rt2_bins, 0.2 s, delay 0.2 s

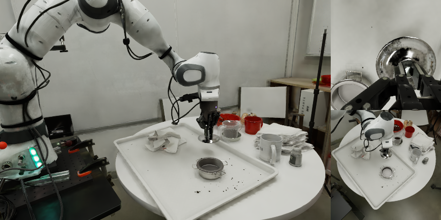R 644 -195 108, 0 1 -100, 100 6 0, 17. Camera 47 -792 485, 51 81 -29, 83 -56 -7

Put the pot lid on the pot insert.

0 115 113 129 128 129 128 255
